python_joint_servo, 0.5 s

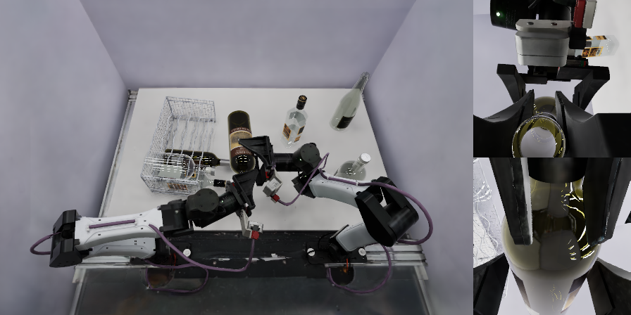R joints 36 85 36 66 -57 -76, 247 29 284, -7 98 16, 1 -16 99, 83. L joints -77 53 37 10 -15 88, 159 -8 289, 48 -87 -12, -5 10 -99, 27. Camera -158 46 961, 49 -1 -87, -1 -100 0
right.servo_j([0.632, 1.491, 0.635, 1.149, -0.994, -1.332])
right.gripper.move(0.083)
left.servo_j([-1.344, 0.927, 0.640, 0.172, -0.269, 1.544])
left.gripper.move(0.027)

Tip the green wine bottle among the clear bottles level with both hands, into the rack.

right.servo_j([0.622, 1.494, 0.642, 1.114, -1.010, -1.345])
right.gripper.move(0.084)
left.servo_j([-1.340, 0.927, 0.609, 0.258, -0.313, 1.634])
left.gripper.move(0.000)
